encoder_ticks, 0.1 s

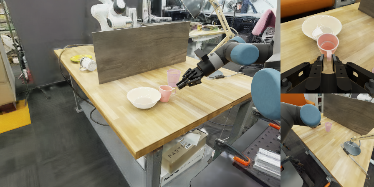R joints -221 -64 138 -153 -39 -103, 492 3 83, 43 66 -62, 83 -55 0, 17. Camera 26 574 441, 71 -51 -49, -59 -81 -2
-470,1316,3616,302,1604,881,17

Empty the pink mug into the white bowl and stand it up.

-469,1320,3603,339,1619,848,51
